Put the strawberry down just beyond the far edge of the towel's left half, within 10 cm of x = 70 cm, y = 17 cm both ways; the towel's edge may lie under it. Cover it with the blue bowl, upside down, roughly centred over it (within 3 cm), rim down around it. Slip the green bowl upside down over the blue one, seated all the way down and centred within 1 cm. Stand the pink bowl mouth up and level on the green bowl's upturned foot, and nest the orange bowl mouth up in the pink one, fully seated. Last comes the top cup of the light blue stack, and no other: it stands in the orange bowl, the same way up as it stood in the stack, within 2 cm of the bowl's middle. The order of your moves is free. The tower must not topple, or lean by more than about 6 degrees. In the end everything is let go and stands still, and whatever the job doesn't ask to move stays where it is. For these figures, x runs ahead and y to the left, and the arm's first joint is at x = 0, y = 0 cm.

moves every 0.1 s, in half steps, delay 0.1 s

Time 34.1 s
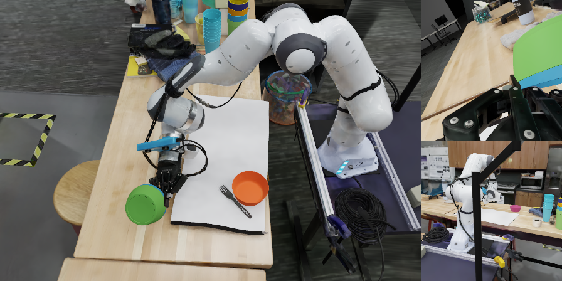C553 R466730362495515401412546511007e552632432

R469544497487506499493
R474544496492504499493
R475536499494504500493
R478528502494504500493
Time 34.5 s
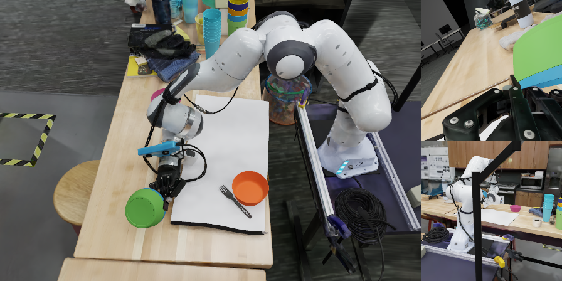C553 R465735361494510401412546510007e548638434

R480522503494504498493
R480518503494504498493
R481516504494504498493
R481518504494504498493
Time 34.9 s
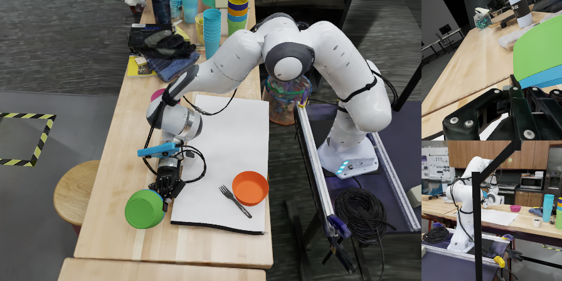C553 R464736361494510401412546510007e547640434

R486516503496504499493
R490514503
R493506502e496510511
Re498504510
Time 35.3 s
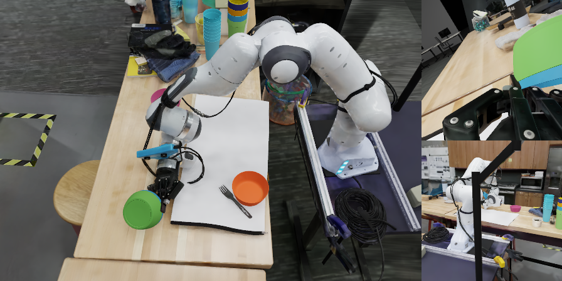C553 R462738362493508401412547510007e546642434

hold
hold
R504504500
R505504498
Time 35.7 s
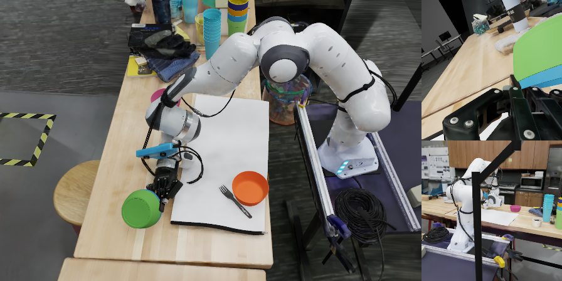C553 R461738362492506401412547510007e545643435

R505504498
R504502500
R504500501
R503498503
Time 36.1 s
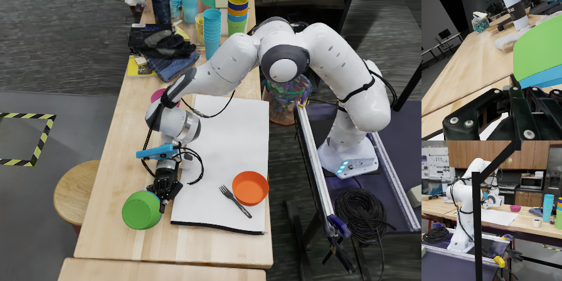C553 R462738361493508401412547510007e545643435

R503498503
hold
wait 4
R504498500
R504498500499500497514
